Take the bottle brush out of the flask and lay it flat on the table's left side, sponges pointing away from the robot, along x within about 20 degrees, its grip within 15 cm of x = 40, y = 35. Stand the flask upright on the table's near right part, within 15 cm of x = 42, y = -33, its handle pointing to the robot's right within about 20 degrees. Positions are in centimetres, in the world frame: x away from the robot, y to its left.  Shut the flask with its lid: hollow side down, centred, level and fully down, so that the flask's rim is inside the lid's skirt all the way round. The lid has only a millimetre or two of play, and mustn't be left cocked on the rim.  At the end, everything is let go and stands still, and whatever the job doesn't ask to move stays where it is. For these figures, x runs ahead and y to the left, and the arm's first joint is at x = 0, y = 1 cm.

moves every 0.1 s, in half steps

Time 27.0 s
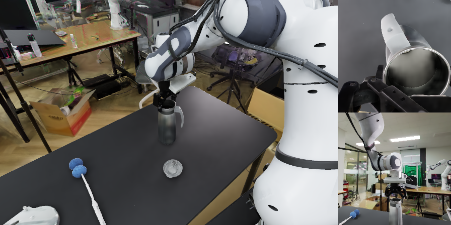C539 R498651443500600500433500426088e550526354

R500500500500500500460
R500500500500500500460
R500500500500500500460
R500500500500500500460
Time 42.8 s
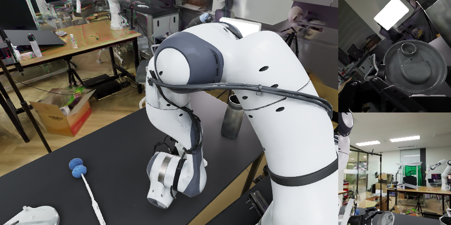C539 R529657415541494591564573476085e517542346

R571382564590496550490
R568398564592496549490
R563410564591496547490
R564428561591498547490
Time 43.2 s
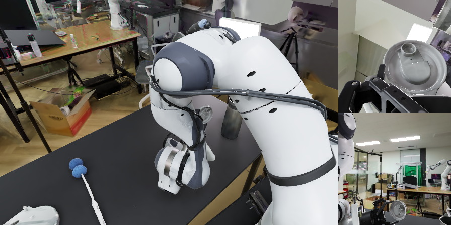C539 R539642425545467583543589512085e516547350

R569440558591502547490
R574450555592506549490
R576456554593508548490
R576460554593508548490
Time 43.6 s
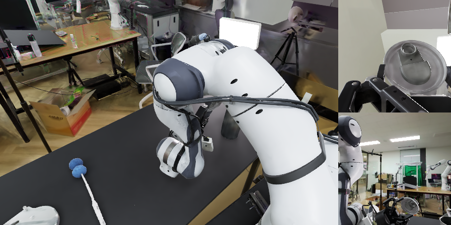C539 R548636434555451567523587545085e517556355

R575462552593508548490
R574464551593508548490
R573464549593510548490
R572466544592510546490
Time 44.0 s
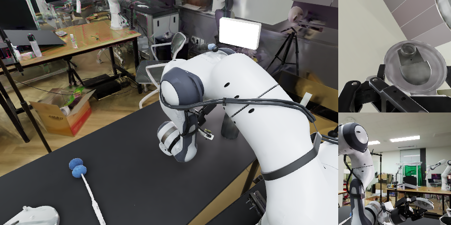C539 R559631443571444543504564577085e521564363

R572470540589510544490
R574478532581510539490
R574488525572510536490
R575502515560508529490
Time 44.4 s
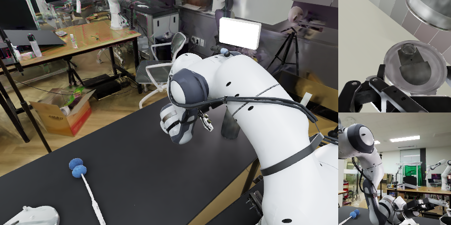C539 R571627451584449519496529596085e527568368

R576512509551508525490
R571522501540506520490
R566526497534506517490
R550528493524504511490
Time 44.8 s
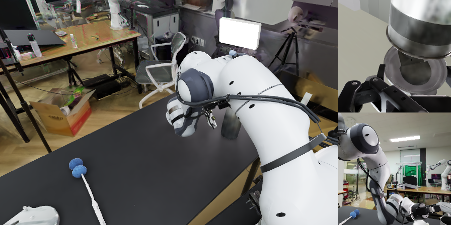C539 R582630453590457508495508600085e533570372

R535528492519504507490
R518518491512504504490
R508508490509504504490
R502500492507504503490
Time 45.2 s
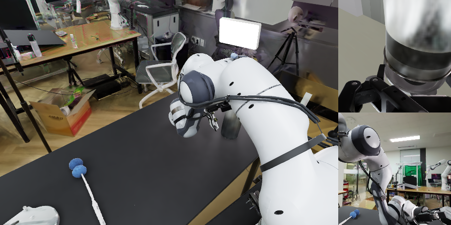C539 R586634453591459506494503600085e534573373

R502496492507506503490
R502494492506506501490
R504494491506506501490
R502494492504504500490
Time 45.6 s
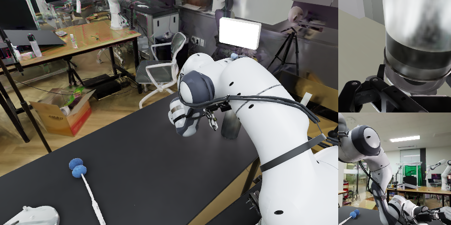C539 R586634453591460505496502600085e534573373

R503494493
R501494494
R500496496
R498496497
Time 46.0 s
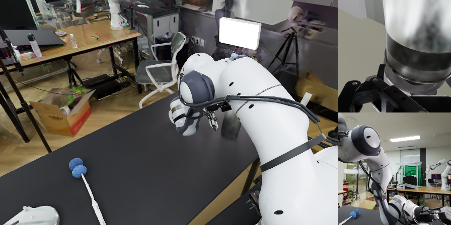C539 R587634452592460503497501600085e535573373

R495496496
R496496498
R496498498
R496500498
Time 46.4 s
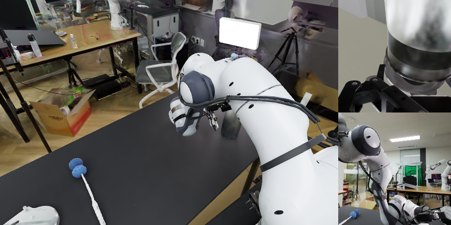C539 R587633452591459503497500600085e535573373

R497500499
hold
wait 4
R499506503
R498514504
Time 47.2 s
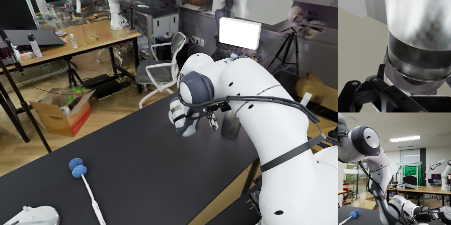C539 R586633452591459503497501600085e534573373

R498520504
R497524507
R498522504
R498520504
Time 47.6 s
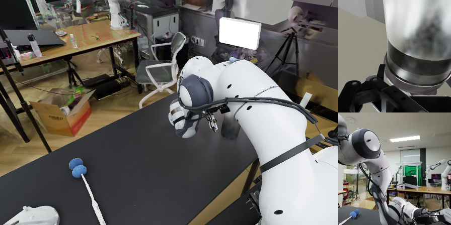C539 R586636452591459503497501600085e534576373

R498518504
R499518503
R499512503
R499508503
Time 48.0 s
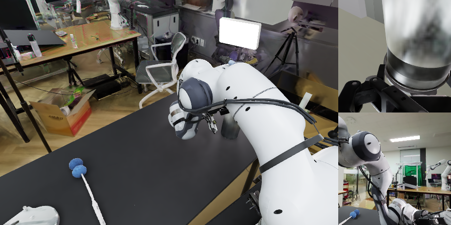C539 R586638452591459503497501600085e534578373

R499504503
hold
hold
hold
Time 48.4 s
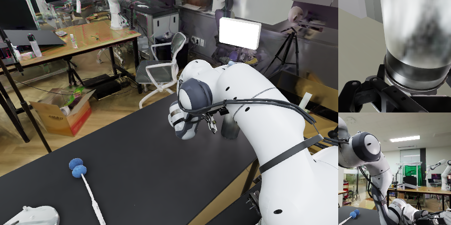C539 R586639452591459503497501600085e534578373

hold
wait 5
R496500500
R493500500
R487500498
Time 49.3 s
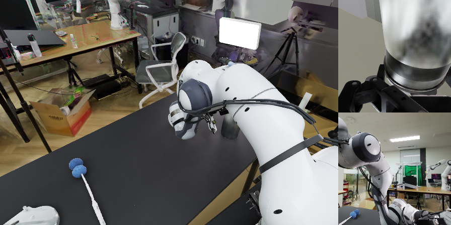C539 R585639452591459503497500600085e534579373

R485500498
R486504500499500498490
R488506500500500496490
R491510501499500491490
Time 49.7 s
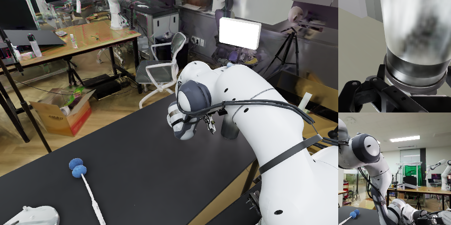C539 R584639452591458503497500600085e533580373

R491512501500500488490
R492512503499500487490
R489514505499500487490
R490512506496498490490
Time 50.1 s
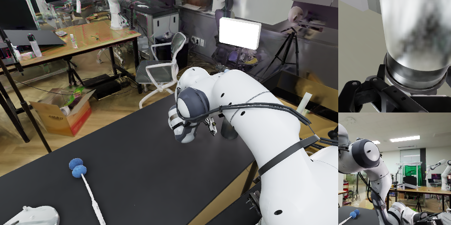C539 R584640451588453501497498600085e533585373

R491512508496498493490
R492510510494498499490
R492510510
R494510509494498501490
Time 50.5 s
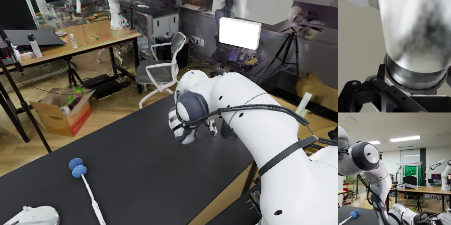C539 R583640451587451501497498600085e533587373

R494510509494498501490
R495510508
R497508507
R497508507
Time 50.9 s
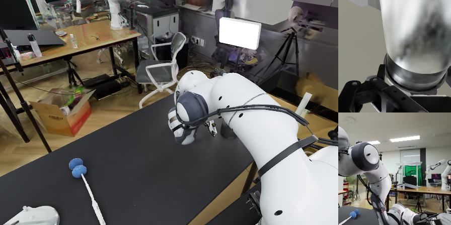C539 R583641452587451502498500600085e532587373

R499506506
R500504504
R500502504
R502502503
R502502503
R504502502
R504502502
R504502502
